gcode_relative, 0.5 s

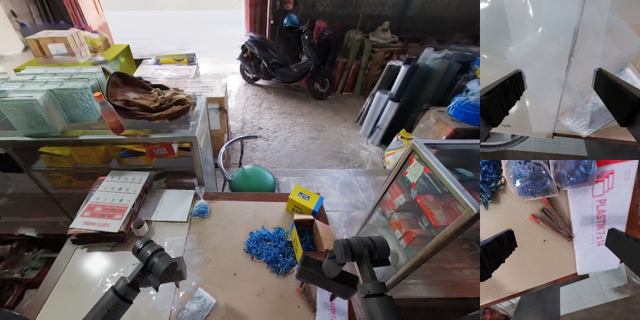R 328 -257 99, 0 0 -100, -42 -91 0, 96. L 351 269 66, 0 0 -100, 17 -99 0, 67. Base. Camera 58 0 965, 73 1 -68, 0 -100 -1

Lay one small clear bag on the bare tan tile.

T1 G91 G1 X0.0 Y0.0 Z0.0 A0.0 B0.0 C0.0 S96.0
T2 G91 G1 X-22.6 Y-106.3 Z1.1 A0.0 B0.0 C8.3 S55.6
M100 (base) 0.0 -0.1 0.0
